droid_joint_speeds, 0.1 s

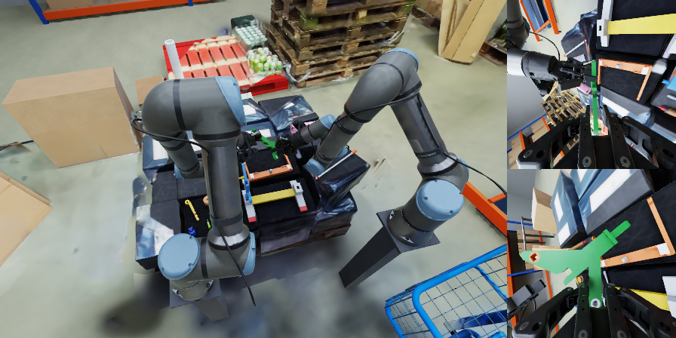R joints -53 -138 -120 28 115 64, 518 -33 210, 24 68 -70, -21 -67 -72, 26. L joints -96 -123 -130 24 57 -210, 529 60 298, 45 -60 -66, 0 74 -68, 28. Camera -264 245 1146, 59 -12 -79, -22 -98 -1

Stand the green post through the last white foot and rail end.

[0.00, 0.00, 0.00, 0.00, 0.00, 0.00, 1.00, -0.02, -0.02, 0.04, 0.00, 0.01, -0.02, 0.68]
